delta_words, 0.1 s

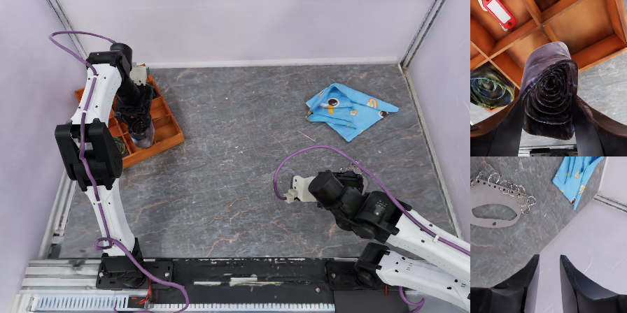R 250 781 368, 6 62 78, 8 -78 62, 22. L -316 827 584, 3 99 17, 100 -2 -6, 48. Camera 955, -3 87 49, 100 4 0

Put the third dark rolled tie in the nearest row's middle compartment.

R tipaway 0 close 1 L left 15 up 12 away 1 tipaway 3 ccw 11 tipleft 1 close 10
